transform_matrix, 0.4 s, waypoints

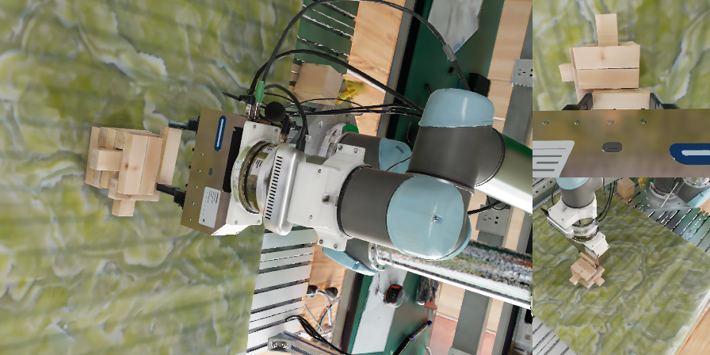R 514 10 78, 0 0 -100, -5 -100 0, 74. Camera 1069 -63 640, -80 10 -59, -59 -17 79
matrix: 0.999 -0.048 0.001 0.514 -0.048 -0.999 0.002 0.010 0.001 -0.002 -1.000 0.078; gripper: 0.074

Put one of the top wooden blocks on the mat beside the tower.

matrix: 0.999 -0.032 -0.005 0.515 -0.032 -0.999 0.002 -0.007 -0.005 -0.001 -1.000 0.109; gripper: 0.062
